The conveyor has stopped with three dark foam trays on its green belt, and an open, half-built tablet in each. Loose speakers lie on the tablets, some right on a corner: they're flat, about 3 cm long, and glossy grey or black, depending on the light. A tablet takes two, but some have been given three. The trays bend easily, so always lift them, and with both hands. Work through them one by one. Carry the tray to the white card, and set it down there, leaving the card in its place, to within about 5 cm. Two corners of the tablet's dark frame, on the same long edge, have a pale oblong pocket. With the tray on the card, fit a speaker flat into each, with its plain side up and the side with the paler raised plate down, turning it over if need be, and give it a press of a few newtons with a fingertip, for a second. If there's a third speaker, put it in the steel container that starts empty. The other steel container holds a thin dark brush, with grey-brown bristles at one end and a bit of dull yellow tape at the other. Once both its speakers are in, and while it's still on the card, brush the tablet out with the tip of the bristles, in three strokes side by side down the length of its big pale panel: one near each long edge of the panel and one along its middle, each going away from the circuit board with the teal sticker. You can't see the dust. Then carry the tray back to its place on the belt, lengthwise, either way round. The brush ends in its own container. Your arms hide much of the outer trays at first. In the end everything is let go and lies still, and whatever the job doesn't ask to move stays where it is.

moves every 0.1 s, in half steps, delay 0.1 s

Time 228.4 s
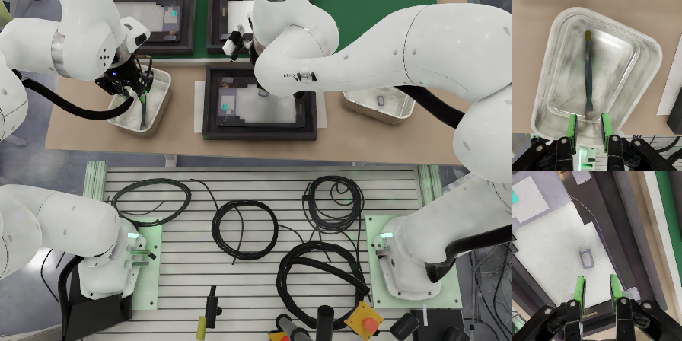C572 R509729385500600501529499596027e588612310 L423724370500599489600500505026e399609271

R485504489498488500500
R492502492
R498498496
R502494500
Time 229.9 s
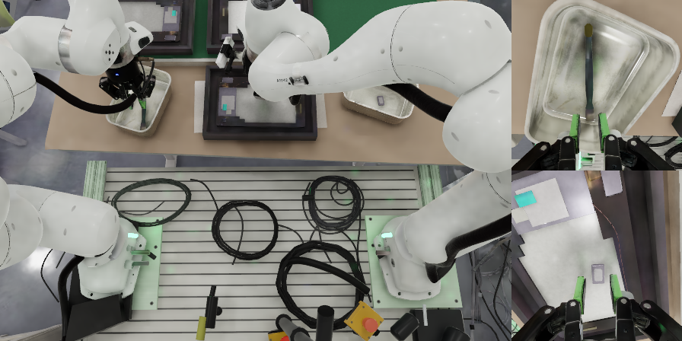C572 R505738384500600499523501597027e586614315 L423732370501597477600501505020e401608280

L500526496
L500530496
L500528500
L500520502
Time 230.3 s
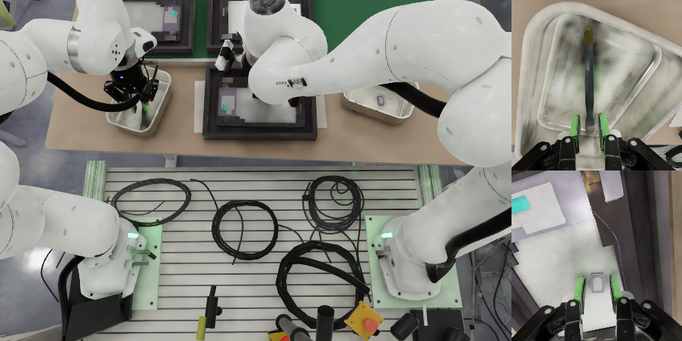C572 R505738384500600500523500597027e585615316 L423737370501597475600501505020e402608287

L500514500
L500516500
L502516500498500500500
L500516500
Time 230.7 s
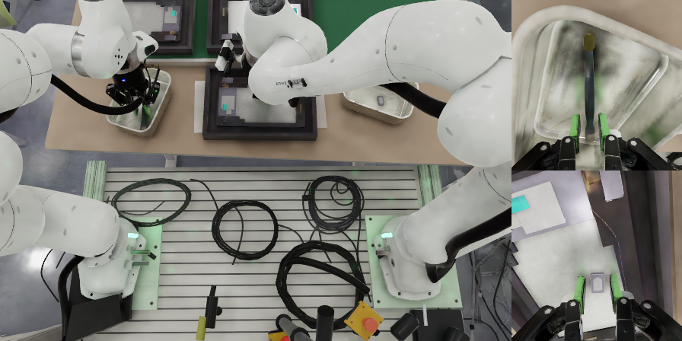C572 R505738384500600500524500597027e585615316 L423740370501597475600501505020e402608290

L500512502
L500506500
hold
hold
